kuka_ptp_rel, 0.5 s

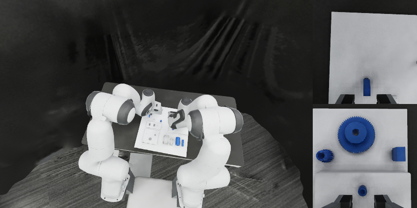R joints 5 15 5 -149 -5 164 64, 423 -167 62, 0 0 -100, -8 -100 0, 25. L joints -9 23 -9 -137 8 158 22, 468 80 58, -1 0 -100, -5 -100 1, 23. Camera -155 -14 1215, 53 3 -85, 10 -100 2

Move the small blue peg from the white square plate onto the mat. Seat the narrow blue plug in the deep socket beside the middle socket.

R: PTP_REL {A1 0.03, A2 0.11, A3 -0.03, A4 0.04, A5 0.03, A6 0.05, A7 -0.03}
R: GRIP(25.9)
L: PTP_REL {A1 0.00, A2 -0.08, A3 -0.02, A4 0.05, A5 -0.05, A6 -0.13, A7 0.02}
L: GRIP(23.9)
